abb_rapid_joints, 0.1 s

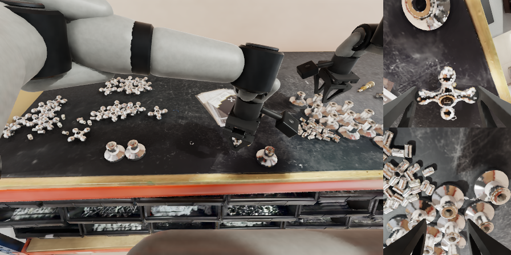R joints -69 57 -59 -77 -5 8 -80, 556 -354 87, 2 0 -100, 100 3 2, 44. L joints -82 21 -79 -115 6 59 -68, 390 -66 71, 1 1 -100, -90 43 0, 65. Torso joints 645. Base. Camera 68 58 439, 70 0 -71, 0 -100 0
T_ROB_R: MoveAbsJ [-68.5,56.6,-58.9,-76.9,-5.0,7.6,-79.7], vmax, fine, tool0;
T_ROB_R: g_MoveTo 44.4;
T_ROB_L: MoveAbsJ [-81.7,20.9,-78.9,-115.3,5.9,58.9,-68.3], vmax, fine, tool0;
T_ROB_L: g_MoveTo 65.1;
Set_torso [644.8];
Set_base [0.0,0.0,0.0];

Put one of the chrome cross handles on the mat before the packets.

T_ROB_R: MoveAbsJ [-67.5,55.2,-57.6,-74.2,-6.2,5.9,-79.9], vmax, fine, tool0;
T_ROB_R: g_MoveTo 45.7;
T_ROB_L: MoveAbsJ [-79.5,18.6,-79.4,-115.8,4.9,61.6,-67.5], vmax, fine, tool0;
T_ROB_L: g_MoveTo 24.6;
